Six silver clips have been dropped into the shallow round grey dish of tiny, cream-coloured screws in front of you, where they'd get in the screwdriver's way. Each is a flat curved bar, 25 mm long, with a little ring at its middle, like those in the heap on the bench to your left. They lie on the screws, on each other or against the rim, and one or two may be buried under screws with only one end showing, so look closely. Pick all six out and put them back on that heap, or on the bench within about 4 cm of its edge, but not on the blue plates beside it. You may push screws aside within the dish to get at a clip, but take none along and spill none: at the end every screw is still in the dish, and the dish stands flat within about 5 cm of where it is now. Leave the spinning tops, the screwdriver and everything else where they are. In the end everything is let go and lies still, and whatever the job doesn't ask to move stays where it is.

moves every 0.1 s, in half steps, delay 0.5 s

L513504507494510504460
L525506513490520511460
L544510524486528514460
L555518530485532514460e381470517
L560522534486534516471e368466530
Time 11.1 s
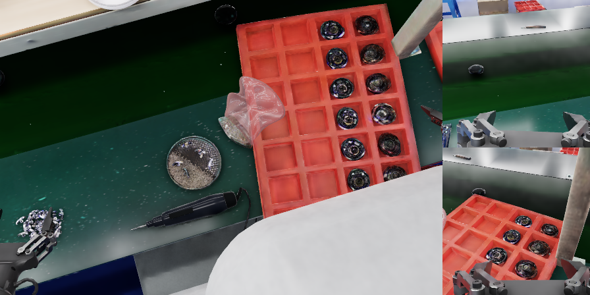C576 R601726328452561563580501560090e601702200 L412722273499558582600497503090e452678135

L562528528484534516484
L562528528482534515500
L559526531484534516500
L559532525481536517500
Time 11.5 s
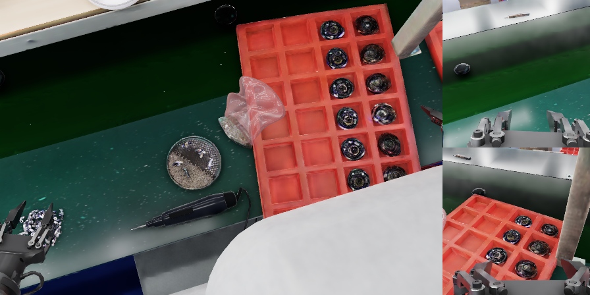C576 R601726328452561563580501560090e601702200 L419724277507565575599506485036e435675138

L556536522481534517500e340382670
L551536522483534519500
L548536521488536515500
L528526516486522514500e458468606
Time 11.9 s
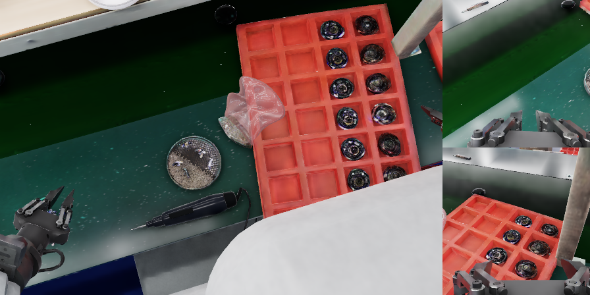C576 R601726328452561563580501560090e601702200 L431729284516575564591514461020e406664153

L529532521489530513500e461470622
L516526516488522517500e461440635
L505522510485516518500e463414646
L516530516481524525500e468386711
